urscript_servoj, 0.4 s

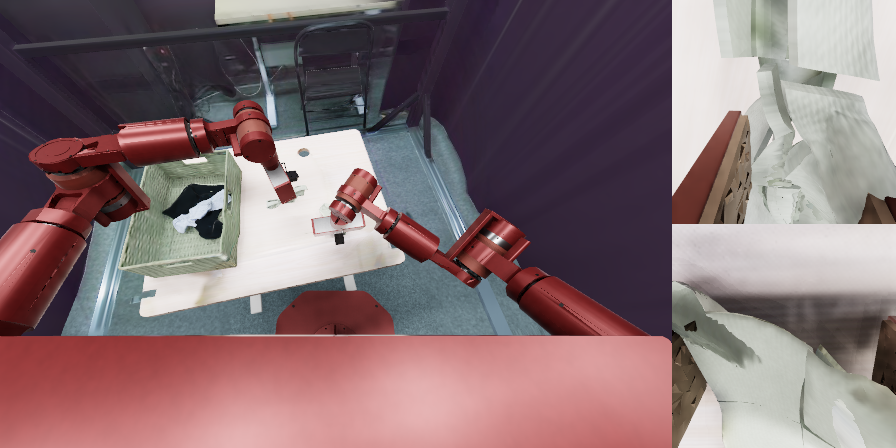R joints 145 -105 -146 -62 25 93 -133, 390 -4 20, 29 4 -95, -17 99 -1, 48. L joints 10 84 4 -75 -81 80 -8, 462 150 115, 3 -4 -100, -88 -47 0, 21. Base. Head 0 64. Camera 80 -2 701, 44 0 -90, 0 -100 0
servoj([2.5282, -1.8276, -2.5480, -1.0805, 0.4316, 1.6251, -2.3248]) # right
rq_move(88) # right
servoj([0.1782, 1.4674, 0.0693, -1.3134, -1.4098, 1.3906, -0.1474]) # left
rq_move(182) # left
set_base([0.000, 0.000, 0.0000])
set_head([-0.0003, 1.1198])

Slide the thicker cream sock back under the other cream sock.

servoj([2.5642, -1.8503, -2.5357, -0.9817, 0.4668, 1.5536, -2.4644]) # right
rq_move(104) # right
rq_move(255) # left
set_base([0.000, 0.000, 0.0001])
